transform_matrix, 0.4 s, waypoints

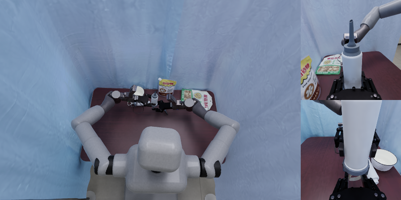R 460 4 127, 5 95 -29, 100 -5 0, 32. L 459 6 212, -9 -99 -6, -100 10 -1, 43. Camera -124 41 1285, 48 -1 -88, 2 -100 2
right matrix: 0.021 0.998 0.051 0.460 0.293 -0.055 0.954 0.004 0.956 -0.005 -0.294 0.127; gripper: 0.032
left matrix: -0.012 -0.995 -0.095 0.459 -0.056 0.095 -0.994 0.006 0.998 -0.006 -0.057 0.212; gripper: 0.043

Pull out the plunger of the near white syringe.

right matrix: 0.024 0.998 0.050 0.459 0.297 -0.054 0.953 0.004 0.954 -0.008 -0.298 0.086; gripper: 0.000
left matrix: -0.012 -0.996 -0.094 0.460 -0.056 0.094 -0.994 0.006 0.998 -0.006 -0.057 0.212; gripper: 0.000
